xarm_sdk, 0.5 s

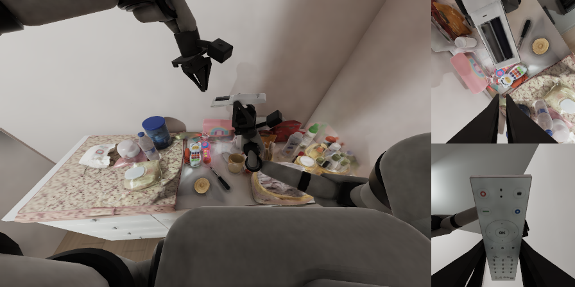R 416 -7 422, 3 43 90, 97 -25 8, 37. L 457 97 446, 5 -24 -97, -80 57 -19, 8. Base. Camera 65 60 604, 70 0 -72, 0 -100 1
right.set_servo_cartesian([416.4, -6.7, 422.2, 5.1, -24.8, -106.5])
right.set_gripper_position(347)
left.set_servo_cartesian([457.1, 97.5, 446.0, -169.2, -9.4, -127.4])
left.set_gripper_position(72)
base.move(0.0, 0.0, 0.0)

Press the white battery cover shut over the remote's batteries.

right.set_servo_cartesian([421.4, -8.9, 416.4, 2.1, -26.5, -102.3])
right.set_gripper_position(0)
left.set_servo_cartesian([482.8, 184.2, 358.7, -173.1, -9.2, -135.0])
left.set_gripper_position(470)
